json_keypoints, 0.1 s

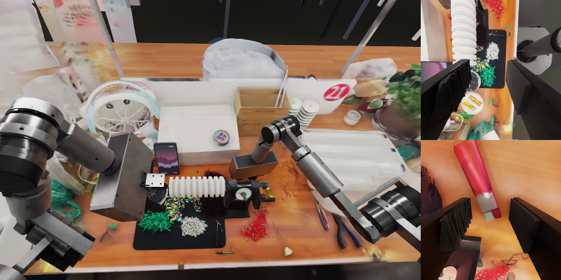R 494 -113 16, -1 6 -100, 19 -98 -6, 47. L 350 147 273, -1 -32 -95, -100 0 0, 44. Camera 186 50 749, 56 -5 -83, -3 -100 3
{"right": {"points": [495.6, -120.6, 135.8, 487.4, -80.7, 18.1, 500.2, -145.8, 13.9]}, "left": {"points": [350.5, 185.9, 387.0, 317.8, 147.4, 273.6, 381.8, 147.1, 273.3]}}

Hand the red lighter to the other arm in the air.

{"right": {"points": [495.1, -119.5, 133.4, 491.0, -99.8, 14.4, 496.3, -126.6, 12.9]}, "left": {"points": [350.5, 185.9, 387.1, 318.0, 147.4, 273.6, 381.6, 147.1, 273.4]}}
